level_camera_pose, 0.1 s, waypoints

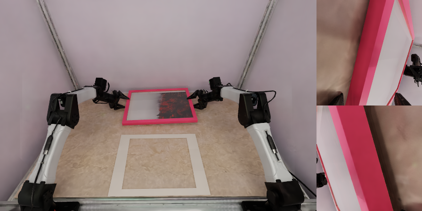R 207 614 774, -78 55 31, 49 83 -26, 60. L -219 614 775, 76 56 32, 49 -83 28, 60. Camera 649, 0 64 77, 100 1 0
R552654444422555531549583474060 L445654444576556532549417528060

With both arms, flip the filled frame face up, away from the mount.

R564651444432563537554578467061 L435649444569562538553422533061
